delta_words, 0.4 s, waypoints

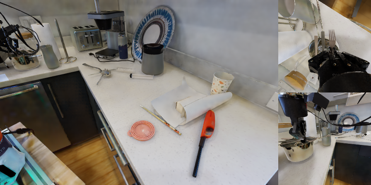R -845 290 922, 8 95 29, -51 30 -81, 11. Camera 410, -1 56 83, 100 2 0

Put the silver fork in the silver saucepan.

R down 1 tipaway 0 open 15
